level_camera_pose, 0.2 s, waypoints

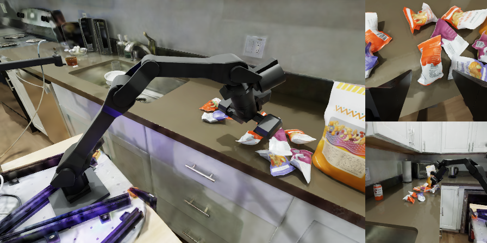R 217 357 497, 41 85 32, 59 2 -81, 68. Camera 442, 0 56 83, 100 -1 0
R554589374541585532559502419068

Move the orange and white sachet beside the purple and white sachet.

R559597376540585533561502421069
